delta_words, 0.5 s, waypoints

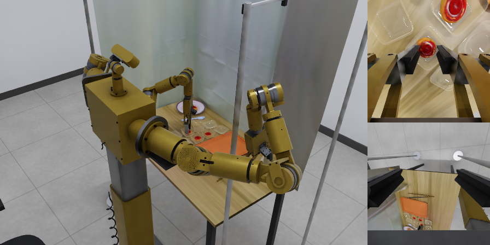R 305 948 1065, 22 96 18, -78 28 -56, 91. L 25 1246 1749, 0 100 0, -24 0 -97, 33. Camera 1284, 0 56 83, 100 0 0

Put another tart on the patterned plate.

R right 0 L left 1 down 9 ccw 1 open 2
